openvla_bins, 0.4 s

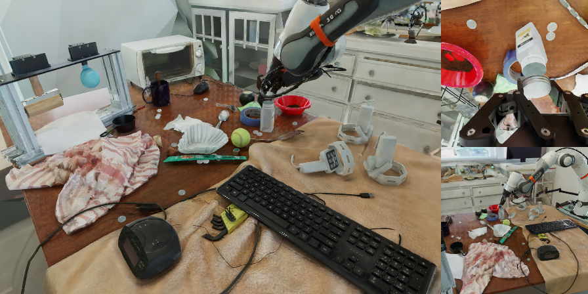R 164 -184 1007, -21 54 82, -87 28 -41, 43. Camera 509, -3 -85 -52

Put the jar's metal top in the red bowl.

128 128 128 127 128 128 7
